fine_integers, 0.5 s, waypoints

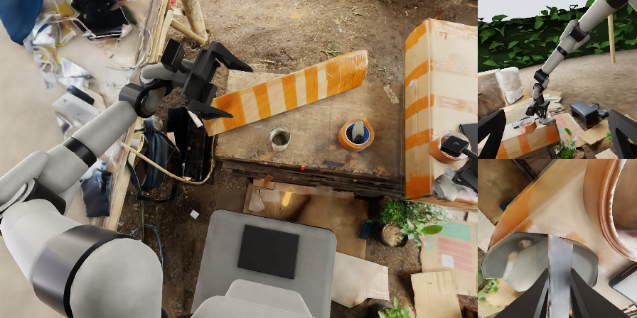R 387 -470 160, -1 0 -100, 79 -61 -1, 17. L 391 119 485, -28 -94 20, -95 25 -19, 89. Camera 162 28 919, 23 14 -96, 19 -98 -10
38706,-47047,15963,-28161,-13863,176,1730,39100,11858,48493,7657,-12684,12190,8926

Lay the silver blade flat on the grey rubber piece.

38806,-47126,14557,-28174,-13971,120,1310,39089,11858,48483,7654,-12682,12185,9000
